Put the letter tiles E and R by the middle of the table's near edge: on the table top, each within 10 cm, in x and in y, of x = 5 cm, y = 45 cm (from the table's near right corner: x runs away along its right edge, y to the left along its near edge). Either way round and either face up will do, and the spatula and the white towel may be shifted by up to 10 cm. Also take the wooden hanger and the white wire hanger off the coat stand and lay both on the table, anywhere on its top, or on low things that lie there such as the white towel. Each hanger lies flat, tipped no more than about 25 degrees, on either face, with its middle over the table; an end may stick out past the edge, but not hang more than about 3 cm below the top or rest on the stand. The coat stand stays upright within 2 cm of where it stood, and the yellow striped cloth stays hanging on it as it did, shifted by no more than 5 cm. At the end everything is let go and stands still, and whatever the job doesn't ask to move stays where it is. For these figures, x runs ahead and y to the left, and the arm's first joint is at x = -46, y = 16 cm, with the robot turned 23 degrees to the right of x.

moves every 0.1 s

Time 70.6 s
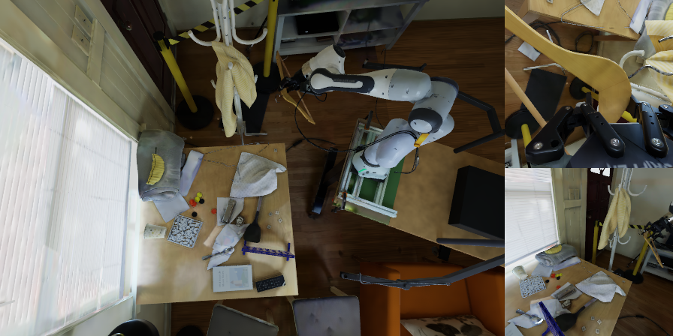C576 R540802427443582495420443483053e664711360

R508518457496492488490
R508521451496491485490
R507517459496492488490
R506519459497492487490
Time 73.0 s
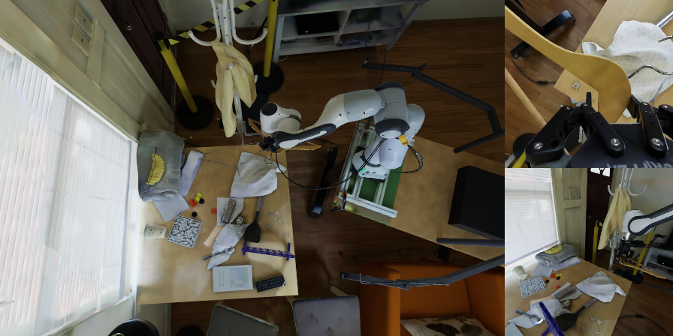C576 R527836361509598484420498440053e630721360

R481524478501489491490
R478526477502488491490
R484520483501491492490
R480521485501490494490
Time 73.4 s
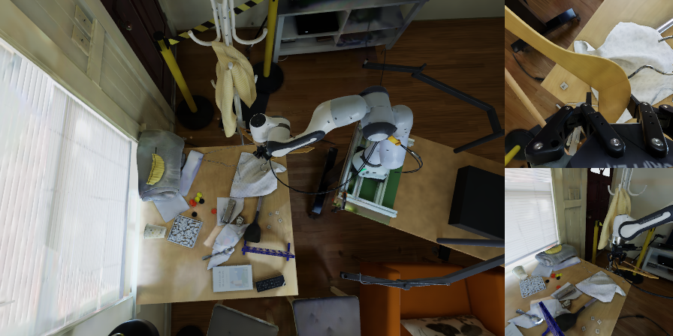C576 R519844353514598487427501432053e619729360

R477521488502489496490
R472523488502487497490
R481518491501490496490
R478519494501489498490
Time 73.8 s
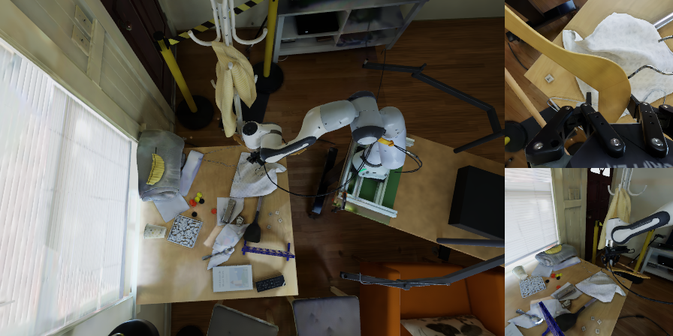C576 R511849350514598489432502427053e612735359

R474520497501488500490
R468522498502486502490
R474519499502489501490
R471521498502489502490
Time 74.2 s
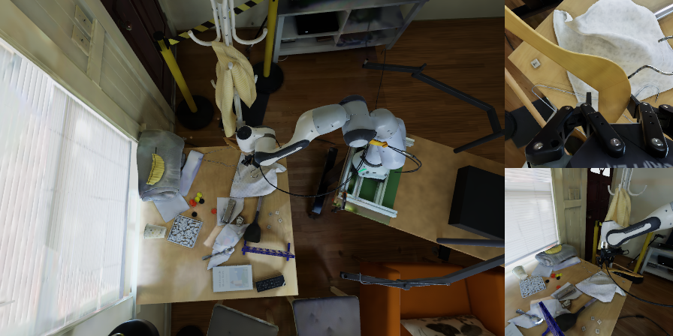C576 R501855348511599492440500420053e605743358

R467522498502488504490
R461524499502486505490
R469521499501488504490
R468523499502488504490
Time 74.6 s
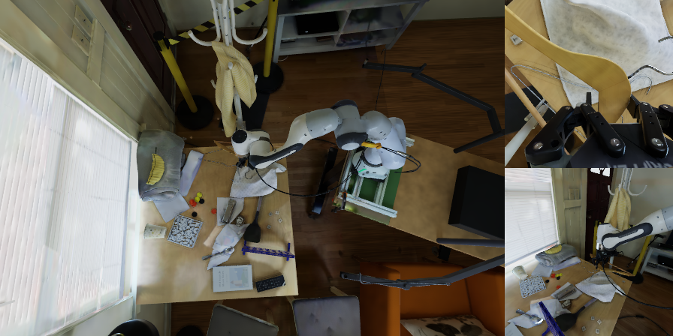C576 R491860347505600493448497415053e600751358

R465524499502487505490
R460525498502486506490
R468522498502488504490
R469527498502489504490
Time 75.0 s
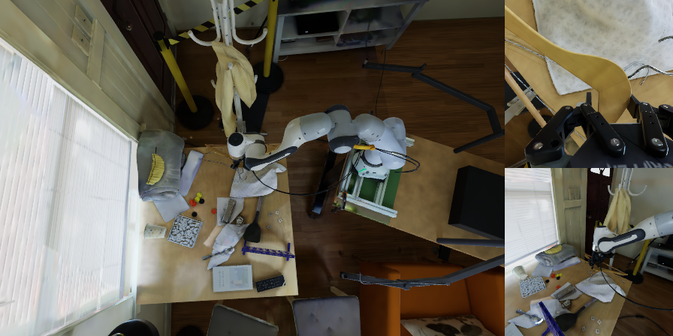C576 R480866347498600494456494410053e595761357

R470529499502489503490
R477525499502491502490
R484527499502492501490
R490527499502494500490
